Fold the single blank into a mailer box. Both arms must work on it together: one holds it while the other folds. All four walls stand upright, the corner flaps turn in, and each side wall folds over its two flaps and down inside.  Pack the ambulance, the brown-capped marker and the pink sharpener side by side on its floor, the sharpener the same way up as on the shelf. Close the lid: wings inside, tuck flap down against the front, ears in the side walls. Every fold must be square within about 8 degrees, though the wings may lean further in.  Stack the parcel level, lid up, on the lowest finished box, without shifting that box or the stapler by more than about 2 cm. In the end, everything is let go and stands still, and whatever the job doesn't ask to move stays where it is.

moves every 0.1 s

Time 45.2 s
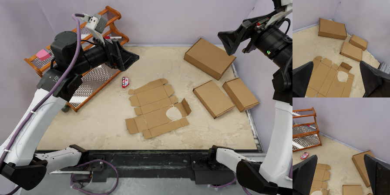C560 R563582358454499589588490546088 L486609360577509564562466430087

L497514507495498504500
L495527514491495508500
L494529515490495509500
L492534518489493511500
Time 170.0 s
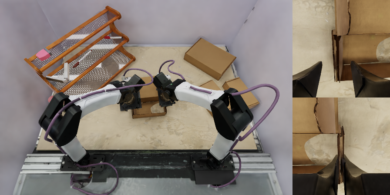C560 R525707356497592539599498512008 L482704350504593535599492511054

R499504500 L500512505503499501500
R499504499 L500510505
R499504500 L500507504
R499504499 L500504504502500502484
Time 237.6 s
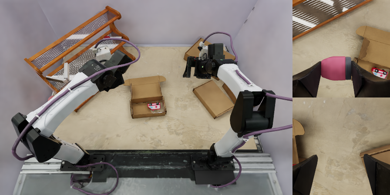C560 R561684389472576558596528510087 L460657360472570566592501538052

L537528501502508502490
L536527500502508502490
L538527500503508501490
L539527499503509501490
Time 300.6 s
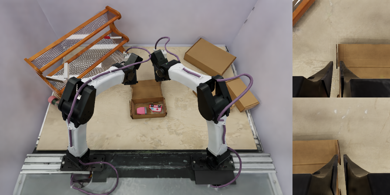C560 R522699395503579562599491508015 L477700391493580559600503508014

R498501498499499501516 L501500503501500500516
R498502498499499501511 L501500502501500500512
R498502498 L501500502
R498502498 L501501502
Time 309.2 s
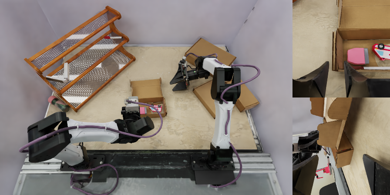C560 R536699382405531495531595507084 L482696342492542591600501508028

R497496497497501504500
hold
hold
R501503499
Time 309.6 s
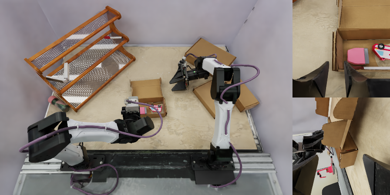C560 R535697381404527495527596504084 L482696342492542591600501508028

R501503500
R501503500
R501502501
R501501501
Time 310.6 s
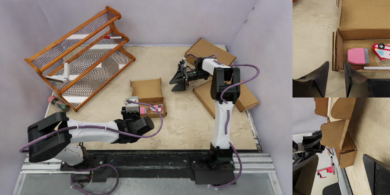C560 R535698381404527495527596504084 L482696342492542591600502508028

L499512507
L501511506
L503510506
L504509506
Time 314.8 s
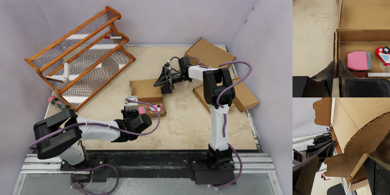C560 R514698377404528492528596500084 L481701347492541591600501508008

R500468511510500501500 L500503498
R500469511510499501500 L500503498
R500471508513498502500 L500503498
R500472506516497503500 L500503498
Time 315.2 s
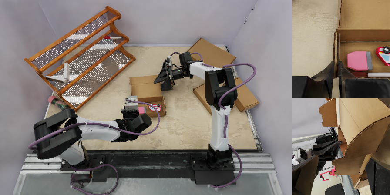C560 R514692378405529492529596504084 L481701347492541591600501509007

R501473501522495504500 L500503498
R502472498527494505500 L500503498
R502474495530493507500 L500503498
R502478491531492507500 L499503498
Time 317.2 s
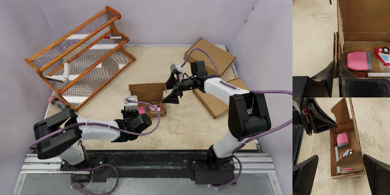C560 R519679355403522495501527596084 L481701347492541591600500509008

R498504490526493502500 L499503499
R497503494522494501500 L499503498
R498504495519495500500 L499503498
R498505497517496499500 L499503498
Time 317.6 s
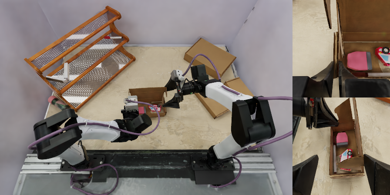C560 R519679351403523493495510599084 L481701347492541591600500509008

R498506496516496498500 L499503499
R498507495514497498500 L499503498
R499506496511497498500 L499503498
R499505498508498499500 L499503499
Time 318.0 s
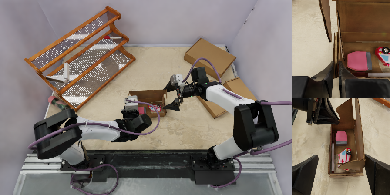C560 R519680349403525494493499600084 L481701347492541591600500509008

R499504502505498500500 L499503499
R499504502503499500500 L499503499
R498504502 L499503498
R498504502 L499503498
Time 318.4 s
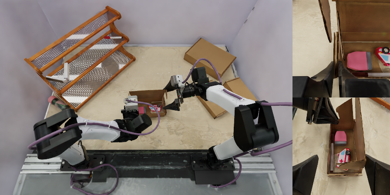C560 R519680349403525493492497600084 L481701347492541591600500509008

R499504502 L499503498
R499504502 L499503499
R499503503 L499503499
R499503502 L499503498
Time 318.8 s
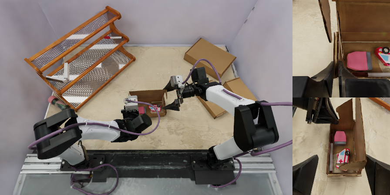C560 R519680349403525493492495600084 L481701347492541591600500509008

R499503502 L499503498
R500503501 L499503499
R500503500 L499503499
L499503498
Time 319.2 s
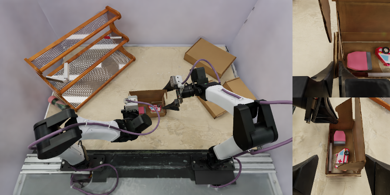C560 R519681350403525493492495600084 L481701347492541591600500509007

L499503498
L499503498
L499503498
R501502494502499497500 L499503499499501501514
R501505488505499494500 L499503498499501501514
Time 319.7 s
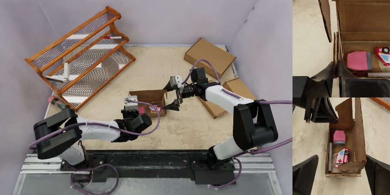C560 R519681349404526493492494599084 L481702347492541591600500508013

R502508482506498491500 L500495488499501501512
R503507478507498490500 L501483478
R505506478508498488500 L493472471502499501518
R505508478507498487500 L488461467503499501518
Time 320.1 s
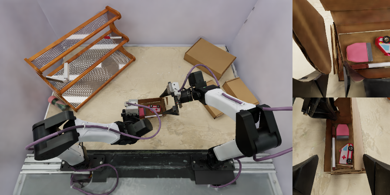C560 R519685344407536493488489599084 L481702340495546589600501505031

R505507484505499489500 L485462478505497500513
R505512483503500487500 L480462483504498501518
R506515483502501485500 L479464486503500502517
R505512485501501487500 L483466490503501502512
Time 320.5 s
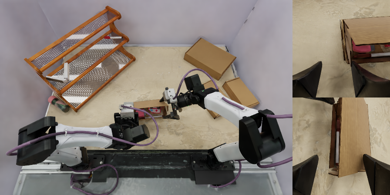C560 R519688340411545493485487598084 L477697333495549587600502505054

R505513487500502486500 L489468492500505500511
R506513490499503486500 L492474495496508501511
R505513490499503488500 L496477496495509501508
R505512491497504489500 L496479497494510502512
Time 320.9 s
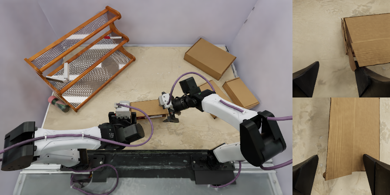C560 R519692336418557493483487598084 L474692330502554584600499499067

R506511493497504490500 L495481498495510503511
R506512493495505490500 L496481498495511502508
R506512492495505491500 L498480499496510501500
R506512493494505492500 L500481501499508501500
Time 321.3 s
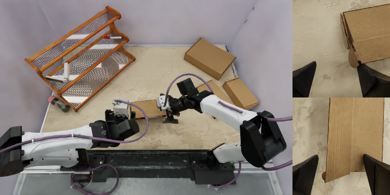C560 R518694335422562495484488598084 L473691328508561579600499491076

R506514493494505492500 L500484502501505502500
R505514494493505493500 L501484503503503501500
R505512494494505494500 L502483505505502500500
R505511495494504495500 L502481506506501499500
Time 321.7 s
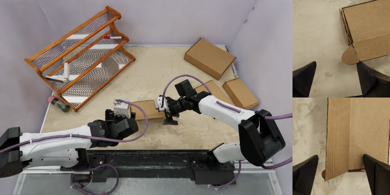C560 R519697334425565495485491599084 L473691327509564577599501487076

R504506496496503497500 L502482506505500499500
R502502498497503498500 L501486505505499499500
R502501498497502498500 L499493504504499500500
R502501498497502499500 L497499502
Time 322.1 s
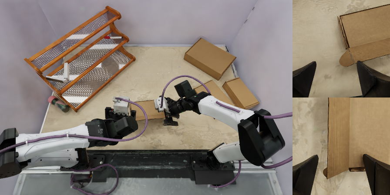C560 R519698334426567495487493599084 L474686329510561579599500487076

R502500499 L497501502
L498502501
L498503500
L499503499
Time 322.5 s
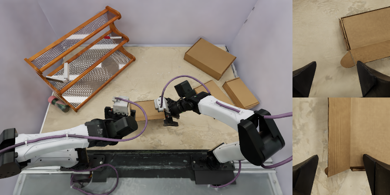C560 R520699333426567494487495599084 L473686329510559580599501487076

L499504499
R499498501 L499504499
R498498501 L500503499
R498498501
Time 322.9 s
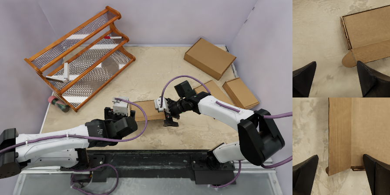C560 R520699333426567494487496599084 L472687329509560580599502487076

R499498501 L502499500
R499498502
R499498502
R498498501 L502499500
R498498501
R499498501
R499498502
R499498502
R498498501
R498498501
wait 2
R504489501 L505500486503496504494
R509480500 L509500472506492508494
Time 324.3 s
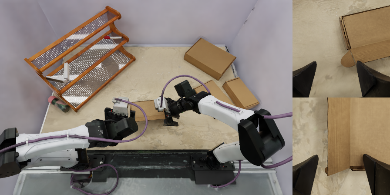C560 R520698333426567494488495599084 L473687329509559580599501488075

R509481499 L507499474506492509500
R515477497 L501500477509488511495
R520477493 L492500481511485512495
R526477491 L494497488512492513493
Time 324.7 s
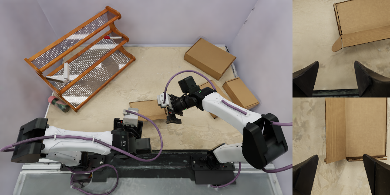C560 R523693335426567495489495599084 L479689319500557582599510493067

R527479490 L496498493511500514500
R525483488499497500500 L489497502509504514500
R517490487499496500500 L489494505507504512500
R509494488499496501500 L493500506506507515500
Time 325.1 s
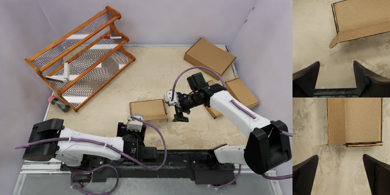C560 R530687335427568496490495599084 L482689316497551586598517494063

R504496489499496501500 L496504506506510517500
R502496492500497502500 L499506506506511518500
R501496494 L498505505505509515500
R501495495 L499505504505509514493
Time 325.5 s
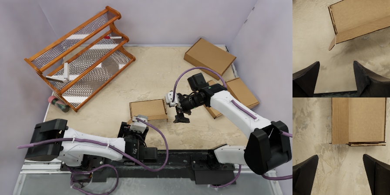C560 R531687334427568495488495599084 L483691317499549587596526487062

R501496496 L499505504505509514493
R500498496 L499506505505510515495
R500500497 L500507505505510515500
R500502498 L499505504505508513500
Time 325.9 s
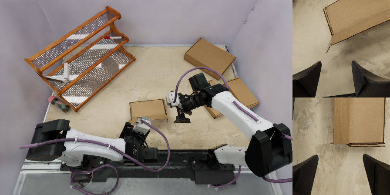C560 R531686333426567494487494599084 L484693318502548588592533480056

R500502499 L497503504505506511500
R500502499 L496501503504504509500
R501502499 L494500503504502508500
R501502499 L493500502503502507500
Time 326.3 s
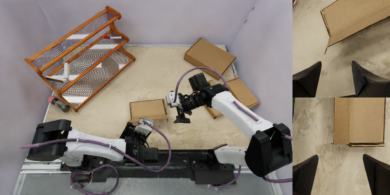C560 R531686333426567494487494599084 L485693318503547588590536477056

R500502499 L493500502503501507500
R500502499 L493500502503501506500
R500502499 L494500501502501505500
R500502499 L495500500501501503500
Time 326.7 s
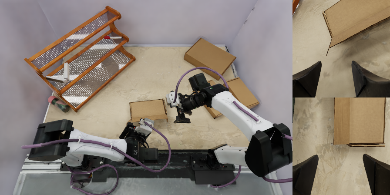C560 R531686333426567494487494599084 L484693319502545589589540478056

R501502499 L497500499
L498499499
hold
hold
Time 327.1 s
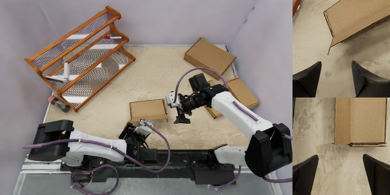C560 R531686332426567494487495599084 L483693319502545589588542477056

hold
hold
hold
R491499513498500499491 L500503505
R483498526497501498491 L499507509
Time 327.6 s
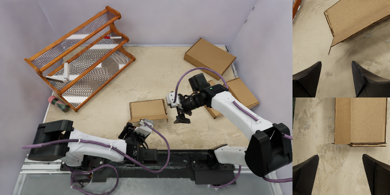C560 R531686333426567493487496599079 L483694319502545589587543476056

R478497533496501498493 L498509512
R474495540496502498488 L501510515500501497500
R474494541497502498488 L504510516500501496500
R475494540497502497491 L506509515500501495500
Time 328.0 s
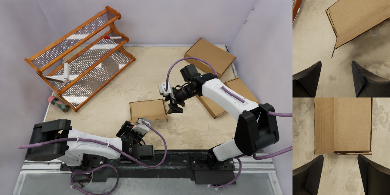C560 R523686344426567490487501599065 L479697322501544590586546476056

R475497540497503497487 L510508512500500493500
R475499538495503496488 L512508510499499491500
R478500533495503495491 L512507508499498491500
R475506532493499495479 L511506505499496489490
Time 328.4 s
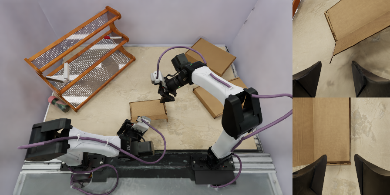C560 R516684355426566489488503599053 L480699325502544590587544477056

R474512528491494496480 L512506502500494488490
R476514523491493496486 L510507500500493488493
R474519518489489498478 L510507500500492487494
R473520513488486499478 L509502502500490486495
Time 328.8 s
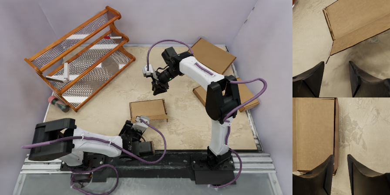C560 R507689366429568480483512598020 L481701325501544590591537481043

R472515511489485501484 L509499502501491486500
R479521502491488501500 L509498503502490485494
R489524491492491500500 L507499503502488485494
R496524487494494500500 L506499503502488485488
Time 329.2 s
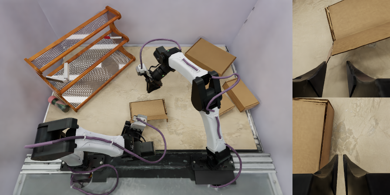C560 R502696370432566469473517595011 L482701325498543590596527489035

R496523491496496501500 L507498502502488485492
R496524493497497501500 L505498502502490487494
R496525494497498501489 L504499502502491488490
R495524497499498501489 L504499502501492490491
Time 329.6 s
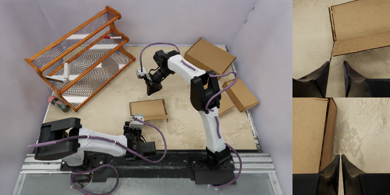C560 R502700368432565466472520594006 L482701325495542590598517497026

R495521497499498501495 L504499502501493491493
R495519498 L505499502501494492500
R495518497 L505499502501494493500
R495518497 L504499502501495494500
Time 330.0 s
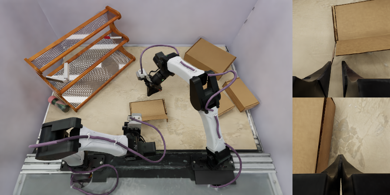C560 R502704369432565466472520594000 L482701325493542590599511503019

R495515496 L504499502501494492491
R495512496 L502499502502493491491
R496510496 L501499502502492491484
R496509496 L501499502502492491490
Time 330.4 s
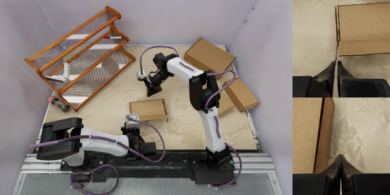C560 R502705369432565467472519594000 L481701325491542590600504508002

R496509496 L502499502501494493500
R496509496 L502499502501496495500
R496508496 L502499502501498498500
R497505497 L502499502
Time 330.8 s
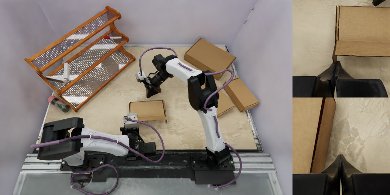C560 R501707368432565465471521594000 L481701325490542590599500511000

L502499502
L502499502
R501498501 L502499502
R501498501 L502499502
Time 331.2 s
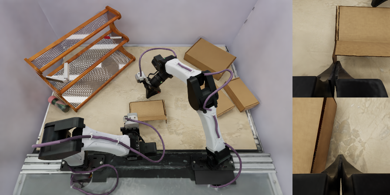C560 R500707367432564464470521593000 L481701325490542590599500511000

hold
hold
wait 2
L501500500500500499516
L501500500500500499516
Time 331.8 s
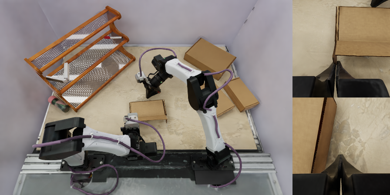C560 R500707367432564464470521593000 L482700325490542590599500511001

L501500500500500499514
hold
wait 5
L500498493
L500496489
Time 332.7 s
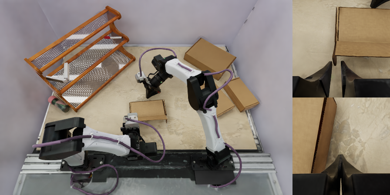C560 R500707367432564464470521593000 L482700325490541591599498512016

L500495486
L497497488
L494499489499499504508
L492499490499499504508
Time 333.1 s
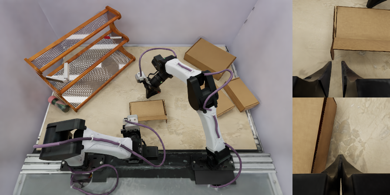C560 R500707367432564464470521593000 L483698322491541591599496512020

L494498489498500504506
L493498488498500504500
L493498488498500504500
L493499489498499504500
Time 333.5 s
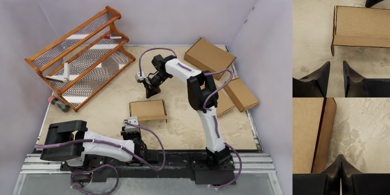C560 R500707367432564464470520593000 L483697320491540591599496512024

L493502491498499504500
L492503494497499504500
L492504495497499504500
L493504495497500504500
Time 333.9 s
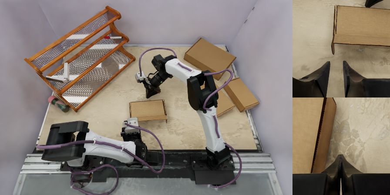C560 R500707367432564464470520593000 L483696319491540591599496512024

L493504495497500504500
L494503496497500504500
L495503497498500503500
L496502499
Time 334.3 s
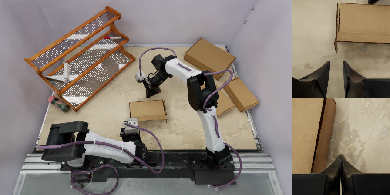C560 R500707367432564464470520593000 L482697318489541590599499512024

L498501499
hold
hold
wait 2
L499503507500501501500
